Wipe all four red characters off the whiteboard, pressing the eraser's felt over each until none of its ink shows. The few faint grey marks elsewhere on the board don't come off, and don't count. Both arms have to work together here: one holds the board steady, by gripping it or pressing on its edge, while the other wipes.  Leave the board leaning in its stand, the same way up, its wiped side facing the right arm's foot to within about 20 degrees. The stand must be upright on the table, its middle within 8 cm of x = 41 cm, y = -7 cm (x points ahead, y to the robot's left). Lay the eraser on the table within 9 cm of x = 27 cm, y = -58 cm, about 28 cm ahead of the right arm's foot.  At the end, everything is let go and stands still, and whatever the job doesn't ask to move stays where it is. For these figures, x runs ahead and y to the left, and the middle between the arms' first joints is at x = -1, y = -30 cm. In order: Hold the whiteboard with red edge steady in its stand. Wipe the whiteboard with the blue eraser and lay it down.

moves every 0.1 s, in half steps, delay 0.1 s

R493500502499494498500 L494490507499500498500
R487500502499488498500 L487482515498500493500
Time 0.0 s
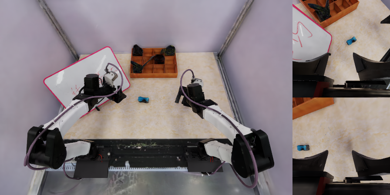C561 R553698357498572570596522481088 L458684364562551560575483437088

R469500508498474493500 L473456536498502485500
R451496511497460489500 L461428555498504477500
R426490518496442484494 L450392579499508466492
R412482524499430483494 L447376583499514460492
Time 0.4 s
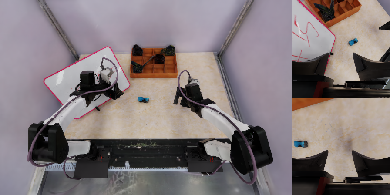C561 R548701356491575565598517493087 L451679372563549561577476440086

R403480526497422480492 L448372579496518457490
R400484523497416480500 L448376570492520454495
R399486519496414478494 L450378565489520451493
R402488515494412477500 L451378563487520451500
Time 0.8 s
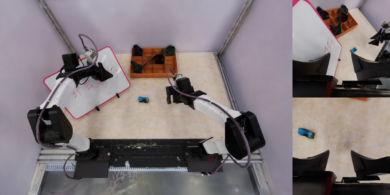C561 R534699361475579557595509529078 L439660389571537560570463439075

R402490513494412477494 L449382560487520451493
R403490511494412477500 L449384560487520451500
R404494508492412477494 L451408554486518454494
R406496502492410477500 L451430553487516459500
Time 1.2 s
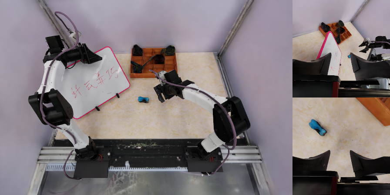C561 R518698365464584541577501564072 L428644404579523556559449437067

R408496500490410478494 L455474547487514467500
R414498496490412478500 L457506548488512476500
R427498493489420480495 L462528543490512483500
R439500489489428480500 L466536538495510488500
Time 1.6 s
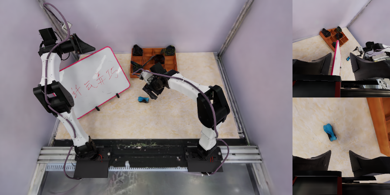C561 R503698369460589523546497589066 L421645415583516553551440439066

R459500482490444485500 L475526522496508491500
R473500480489456488500 L482512511500508494500
R490500478492472493500 L490492499504508495500
R495498482493482496500 L493482494507508498500
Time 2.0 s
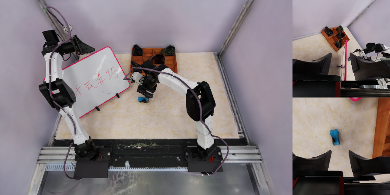C561 R497698369462592512525498597064 L418651420584516552549436441066

R498496485494488498500 L498486487505506497500
R495496488496490501500 L495486488505506497500
R492494491498492501500 L495490488505506497500
R490496493498494501500 L495488488505506497500
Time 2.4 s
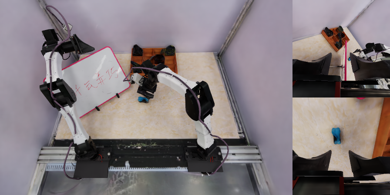C561 R498699368463593510522499597064 L418650420584516551549436440066

R492496493 L496490491505504497500
R493498496 L498490493
R497500495 L501492496
L502492499
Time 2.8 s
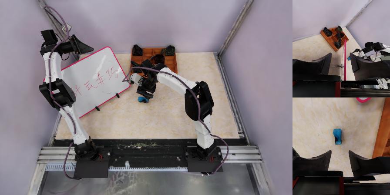C561 R497698367463592508520500598064 L417650419585514550547436439066

L502494499
L502494501
L502494499
L502488499
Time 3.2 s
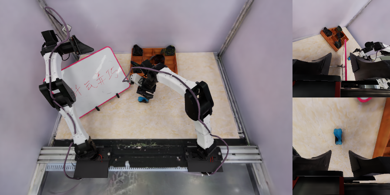C561 R497698367463592508520500598064 L417650419586514550546436438066

L502488499
L503488497
L501488496
L501490496
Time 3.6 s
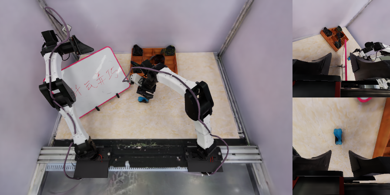C561 R497698367463592508520500598064 L417650419586514550546436438066

L501492498
hold
hold
L499504502
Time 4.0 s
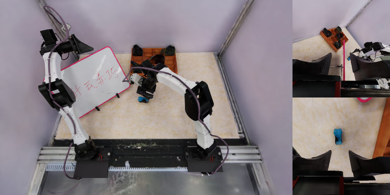C561 R497698367463592508520500598064 L417648418585513550546437438066

L499504502
R493510502 L502508499498500501495
R485518502 L506510495497502503495
R468542503500498500500 L514518487496502507493
R453562505 L520526483495504511500
R452570509 L525542480492504514494
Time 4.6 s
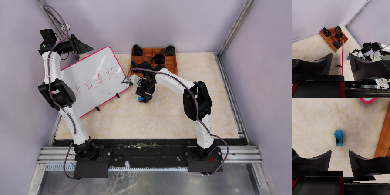C561 R494703366463593506518501598064 L417648417586515549547437438058

R455568512503500503500 L526544474489504518500
R470550516505502504493 L527542479491504516492
R482538518507504504493 L526540483492504514494
R492528514505506504491 L518536489493502510488
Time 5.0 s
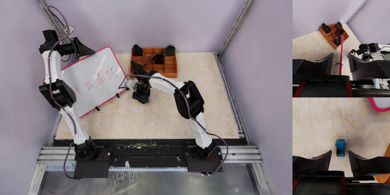C561 R488712366463593505516501599058 L421652413585522547550439439049

R498524508503506503500 L510528493493500508492
R503522503500506500493 L508520494494500505486
R506520500 L507510496496500505491
R506518500 L507508496499502504494
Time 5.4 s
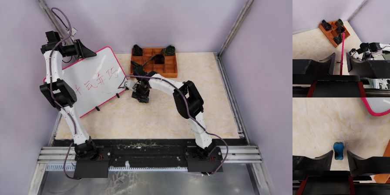C561 R487713368461592507516500599050 L421654413585524547551438440033

R507516498 L507508496
R507516498 L507504498
R509514498 L504502499
R506510500499502498495 L502502499499500502490
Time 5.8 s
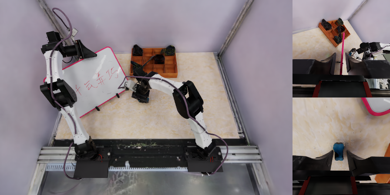C561 R487714367461592507518500598050 L422655412585525546551439439033

R506504502501502498495 L500502500498500499490
R503502503 L499502502498498499492
R503500503
R503498503
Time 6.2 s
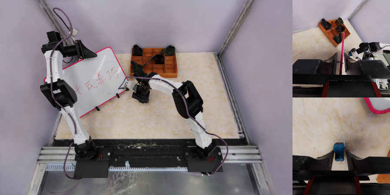C561 R487715367462592507518500598045 L422655412585526546552439440023

hold
R502498501500500500494 L499500502500500500489
R500498500500498500494 L499500502500500500489
R500498500500498500495 L500500500500500500492
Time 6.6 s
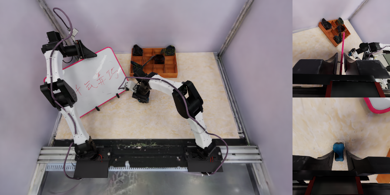C561 R488715367462592507518500598040 L422655412585526546552439440012

hold
hold
hold
R500498500500498500481 L499500502500500500494
R500498500500500500481 L500500500500500500494
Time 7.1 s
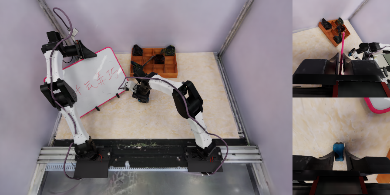C561 R488715367462592507518500598033 L422655412585526546551439440010

R500498500500500500487
R501498498500500500494
R500498500500500500494
R500498500500500500494
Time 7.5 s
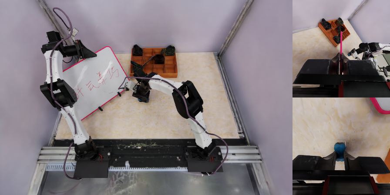C561 R488715367462592507518500598026 L422655412585526546551438440006

R500498500500500500481 L500502500500498500494
L502502501500496500494
R500492500 L509504498500492500494
R501488498 L513502498500486500495
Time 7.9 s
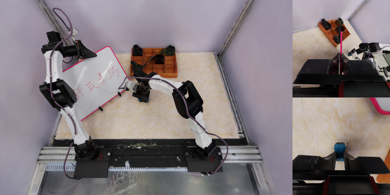C561 R488715367462592507518500598026 L422655412584525547552439441006

R496466499 L518504497500482500495
R494444500501500502490 L520504502499480502494
R470412495508506515490 L519504506499478502494
R449390489513512527490 L518504509499476502494
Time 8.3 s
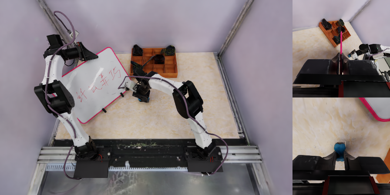C561 R488713367463593506519501598026 L425655409581526553556439445006

R415368477521520543490 L515504506500476500494
R386346471529526558490 L515504506500476500494
R363342469536532571490 L510504509500480500494
R353344476537538575490 L507504510500482500494
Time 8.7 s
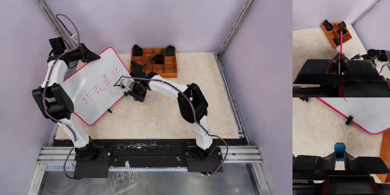C561 R476698361448584517526496597026 L428655408575526561562439450006

R349354483537542580490 L501504511500488500494
R347356489538544584490 L499506510500492500494
R352360493540546586490 L498504508
R358354494539546588490 L498504506
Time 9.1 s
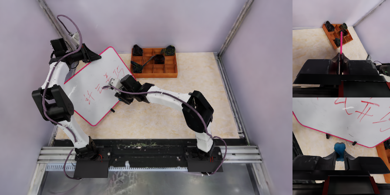C561 R455687353431563536540492591026 L429655408573526563563439453006

R384358504535542581490 L496504505
R411374514529536571490 L496504505
R450412523518528551490 L496504505
R476448524511522534490 L499504504
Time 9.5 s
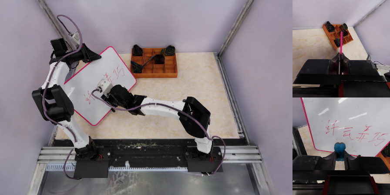C561 R439672349422534552553493584026 L429655409572526564564439453006

R491472522504516522490 L499506502
R495482517504512516490 L499504502
R496486513502510513490 L500504500
R495488511503508511490 L500504500
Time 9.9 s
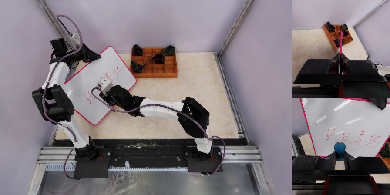C561 R439670351423530556557494582026 L429655409572526564564439453006

R495490509501506511490 L500504500
R498492508502504509490 L500504500
R497492503 L500504500
R498494501 L500504500
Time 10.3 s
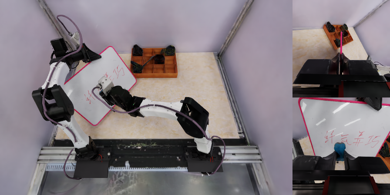C561 R438669353423526559560496580026 L429655409572526564564439453006

R498496499 L500504500
hold
L500504500
hold
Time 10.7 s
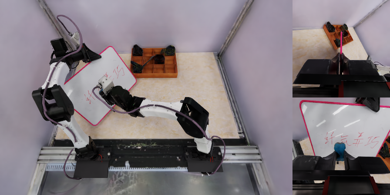C561 R438669353423525559560497580026 L429655409572526564564439453006

R487506496
R473510492
R439518487498502501490
R407516482
R384510475500504508490
R382514470500504508490
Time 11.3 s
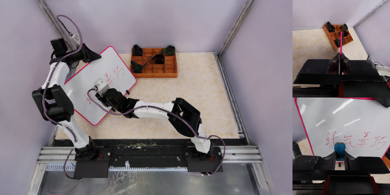C561 R427675352423525559561498579026 L429655409572526564564439453006

R403518484498506506490
R423520499499506504490
R451518513498506501490
R467512522
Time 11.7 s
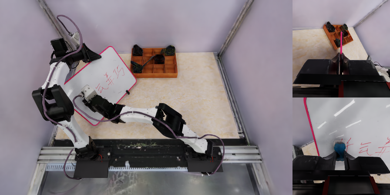C561 R412680349424523560562499579026 L429655409572526564564439453006

R481506522
R488508521
R502508523 L501504498
R514506531 L499504498
